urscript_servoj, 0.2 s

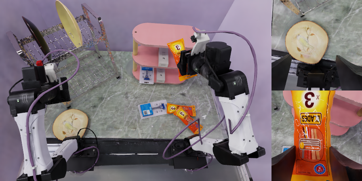R joints 18 69 104 -61 3 -2, 284 -218 422, 86 24 -44, 30 -95 5, 55. L joints 9 57 90 -84 -1 0, 174 338 316, 62 11 -78, 17 -99 0, 77. Camera -172 13 941, 52 -2 -85, -1 -100 2
servoj([0.3164, 1.2097, 1.8205, -1.0711, 0.0446, -0.0389]) # right
rq_move(93) # right
servoj([0.1539, 1.0009, 1.5741, -1.4695, -0.0128, -0.0045]) # left
rq_move(30) # left

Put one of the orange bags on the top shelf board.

servoj([0.3478, 1.2612, 1.9538, -1.0798, 0.2356, 0.0887]) # right
rq_move(105) # right
rq_move(29) # left
